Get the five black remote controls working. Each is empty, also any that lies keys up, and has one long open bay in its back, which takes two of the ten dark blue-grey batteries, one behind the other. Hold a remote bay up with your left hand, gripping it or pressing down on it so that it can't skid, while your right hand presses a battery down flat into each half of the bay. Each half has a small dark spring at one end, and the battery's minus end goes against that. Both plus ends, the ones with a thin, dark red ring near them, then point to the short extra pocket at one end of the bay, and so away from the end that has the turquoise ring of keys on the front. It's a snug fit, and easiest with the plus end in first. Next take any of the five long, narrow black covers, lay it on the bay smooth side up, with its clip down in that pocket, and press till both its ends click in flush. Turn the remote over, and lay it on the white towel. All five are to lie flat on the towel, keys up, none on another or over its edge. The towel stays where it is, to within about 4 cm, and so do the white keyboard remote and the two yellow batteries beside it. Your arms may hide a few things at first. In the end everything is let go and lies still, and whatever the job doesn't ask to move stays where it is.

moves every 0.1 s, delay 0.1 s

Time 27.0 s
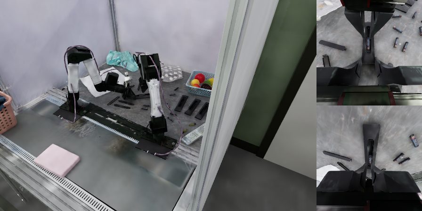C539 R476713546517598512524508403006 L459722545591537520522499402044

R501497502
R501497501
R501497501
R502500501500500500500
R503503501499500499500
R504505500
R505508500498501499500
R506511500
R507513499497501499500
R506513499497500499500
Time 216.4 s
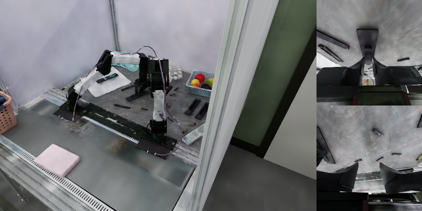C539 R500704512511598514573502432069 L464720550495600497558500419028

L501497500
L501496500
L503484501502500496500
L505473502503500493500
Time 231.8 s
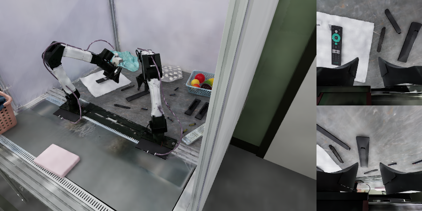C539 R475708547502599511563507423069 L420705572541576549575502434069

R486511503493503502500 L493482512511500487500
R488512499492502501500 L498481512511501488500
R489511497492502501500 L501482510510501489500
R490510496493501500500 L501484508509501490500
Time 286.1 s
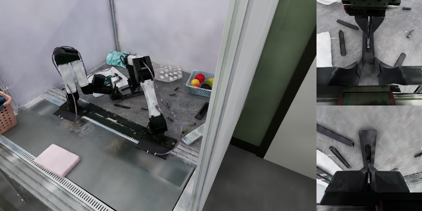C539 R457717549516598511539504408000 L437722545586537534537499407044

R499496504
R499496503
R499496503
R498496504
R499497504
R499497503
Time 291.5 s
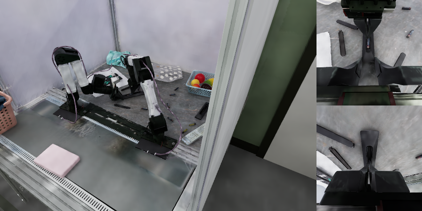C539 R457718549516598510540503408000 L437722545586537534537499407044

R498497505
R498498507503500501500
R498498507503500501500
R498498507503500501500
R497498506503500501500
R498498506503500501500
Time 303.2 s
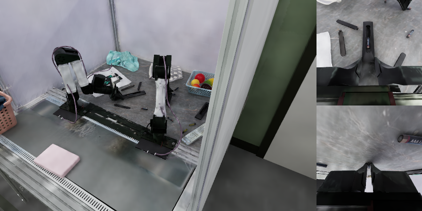C539 R517724524503599484595502531009 L437722545586537534537499407044

R499502499499500501491
R499503499499500501491
R498487505505501500491
R497471511511501500491
R491466515513508499491
R485461520515514499491
R479459524515521499491
R475460527515525499491
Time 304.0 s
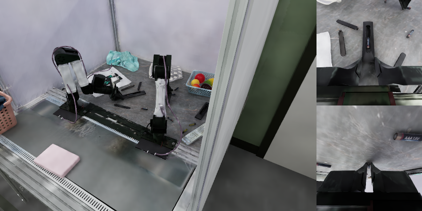C539 R516722525503599489597500524009 L437722545586537534537499407044

R471459529514527499491
R470460526513528499491
R470460523512528500491
R470462521511529500491
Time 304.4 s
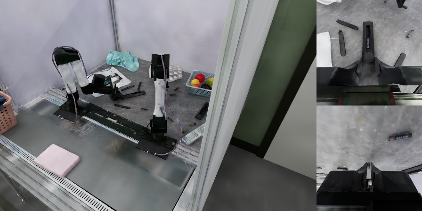C539 R509718531502600497600498504009 L437722545586537534537499407044

R470464521511529500491
R470465522511530500491
R470467523511530500491
R471469522511530500491
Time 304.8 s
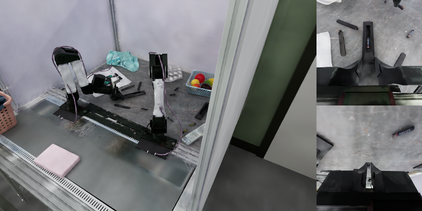C539 R500714536502600503597498475009 L437722545586537534537499407044

R471471523510530500491
R471474522510530500491
R471476523510530499491
R472479522509530499491
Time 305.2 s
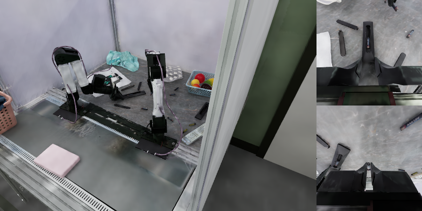C539 R491710541503600509587502450009 L437722545586537534537499407044

R473481523509530498491
R474482524509530498491
R474482524510530498491
R474481524510530498491
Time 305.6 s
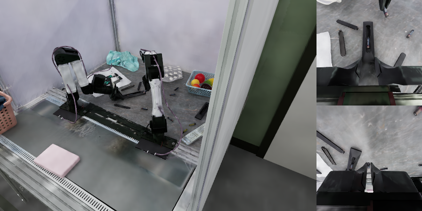C539 R482710546505599512571505430009 L437722545586537534537499407044

R475481523510530498491
R477482523511530497491
R485482518509523497491
R490487514507519496491
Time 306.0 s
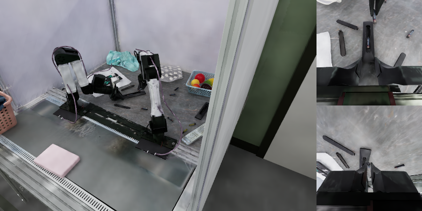C539 R474711551508599515553508416009 L437722545586537534537499407044

R493490513505515496491
R496492511504512496491
R497493508503508496491
R499491506502504496491
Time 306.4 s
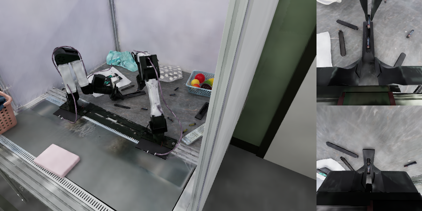C539 R471714554512598514540509409009 L437722545586537534537499407044

R500489505502502496491
R500488505503501496491
R500489504502501496491
R500489504502501496491
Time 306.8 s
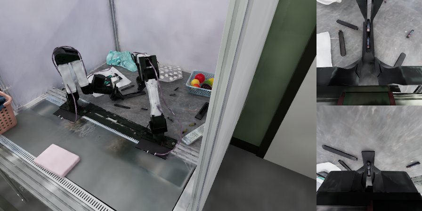C539 R470717554513599511537506407009 L437722545586537534537499407044

R500488504502501496491
R500486504503500496491
R500482504504500496491
R500481504504500496491
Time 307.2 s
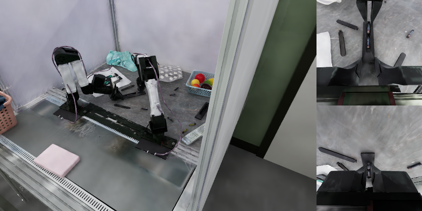C539 R470719554514599509536504407009 L437722545586537534537499407044

R500481504504500497491
R500481504504500497491
R500482504504500497491
R501485503503500498491
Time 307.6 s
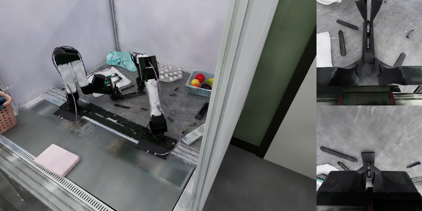C539 R470718554515598510536504407009 L437722545586537534537499407044

R501488502
R501491501
R501492502
R500493502
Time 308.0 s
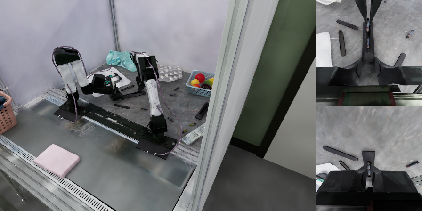C539 R470717554517598511536504407009 L437722545586537534537499407044

R500493503
R500494502
R500495502
R500497502
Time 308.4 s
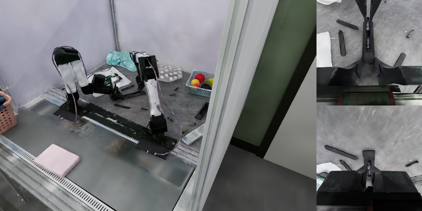C539 R470715554517598512536505407009 L437722545586537534537499407044

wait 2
R500502500
R499502500
R499502500
R499502500
hold
R499502500
R499502500
hold
R500506499
R500509498498500500491
R501511497
R501514496496500499491
R501517495495500499491
R501520495495500499491
R501520495495500499491
R501520495495500499491
R501520495495500499491
R501520495495500499491
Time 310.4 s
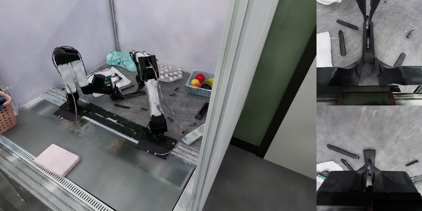C539 R470714555517598513536506407009 L437722545586537534537499407044

R501518495495500499491
R500512496497499499491
R500505497
R500500498
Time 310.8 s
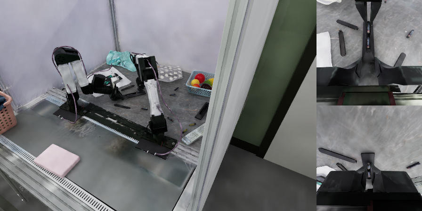C539 R471719554518598509536502407009 L437722545586537534537499407044

R501499498
R501499498
R500499498
R500499498
R501499498
R501499498
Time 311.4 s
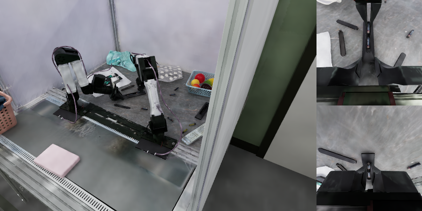C539 R471720554518598509536502407009 L437722545586537534537499407044

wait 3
R497499499
R494499498500499500491
R492499498500498500491
R489499497
R489499497
R487499496500497500491
R484499495500496500491
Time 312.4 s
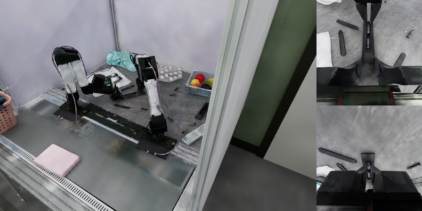C539 R470720554518598509537502407009 L437722545586537534537499407044

R484499495499496500491
R486499496499497501491
R491499497
R495499499
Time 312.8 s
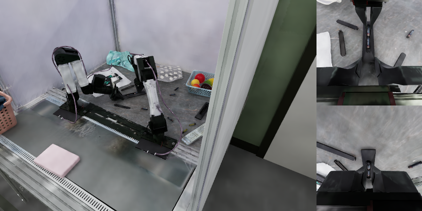C539 R467720553518598510539502408009 L437722545586537534537499407044

R497499500
R497499500
R498499500
R497499500
R497498500
R498499500
R498499500
